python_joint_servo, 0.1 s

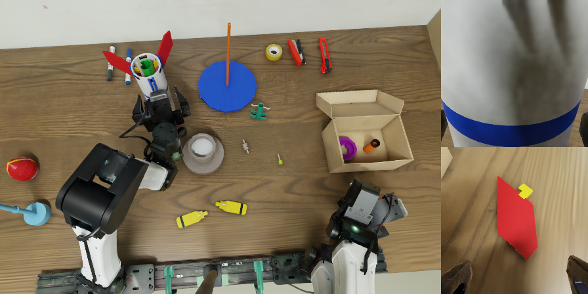R joints -27 43 11 -23 31 37, 123 -418 61, 18 -68 -71, -97 -26 1, 68. L joints -29 120 45 74 -40 -3, 472 124 136, 98 20 -3, 20 -98 0, 93. Camera 54 -25 835, 34 -2 -94, -7 -100 0
right.servo_j([-0.478, 0.753, 0.190, -0.410, 0.544, 0.642])
right.gripper.move(0.068)
left.servo_j([-0.504, 2.100, 0.778, 1.290, -0.694, -0.045])
left.gripper.move(0.093)

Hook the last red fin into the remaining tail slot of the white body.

left.servo_j([-0.543, 2.030, 0.699, 1.337, -0.735, -0.046])
left.gripper.move(0.094)
